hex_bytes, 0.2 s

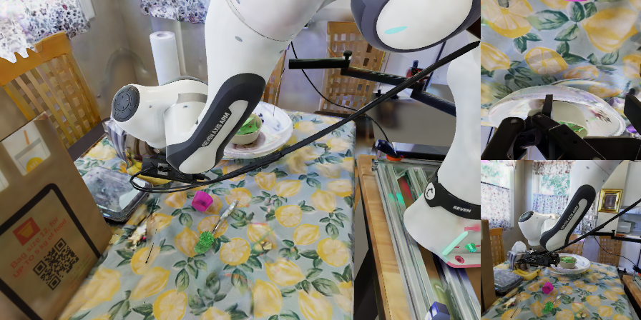R -111 539 643, 26 80 55, -94 9 31, 76. Camera 664, 0 66 75, 100 0 0

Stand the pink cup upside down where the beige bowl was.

A007286E682E78A8B8202
